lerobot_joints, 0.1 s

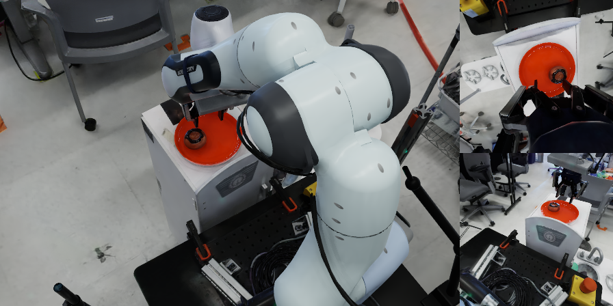R joints 6 9 -8 -130 7 139 -1, 531 -7 77, -1 7 -100, 11 99 7, 65. Camera -154 296 1068, 48 -26 -84, -47 -88 0
{"j1.pos": 6.2, "j2.pos": 9.2, "j3.pos": -8.3, "j4.pos": -129.9, "j5.pos": 7.1, "j6.pos": 138.6, "j7.pos": -0.8, "grip.pos": 73}

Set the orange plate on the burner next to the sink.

{"j1.pos": 0.8, "j2.pos": 9.8, "j3.pos": -10.1, "j4.pos": -129.5, "j5.pos": 16.2, "j6.pos": 134.4, "j7.pos": -10.5, "grip.pos": 57}
